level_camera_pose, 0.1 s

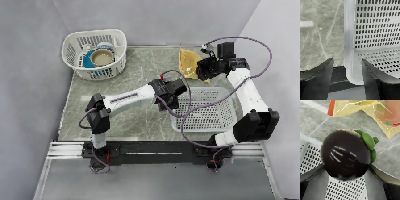R 289 707 527, -28 77 57, 89 0 45, 50. L 108 767 357, 22 91 34, 97 -25 4, 46. Camera 923, 1 88 47, 100 -1 0
R572677382472577557589500545050 L527692339522591534597475504046

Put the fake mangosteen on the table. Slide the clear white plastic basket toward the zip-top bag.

R572677382471578556589501546009
